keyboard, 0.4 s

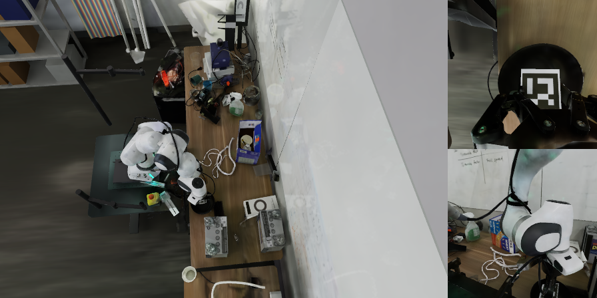R -167 1957 593, 0 100 0, 99 0 13, 66. Camera 2053, -1 89 45, 100 1 0

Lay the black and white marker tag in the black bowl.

> d1 f4 x40
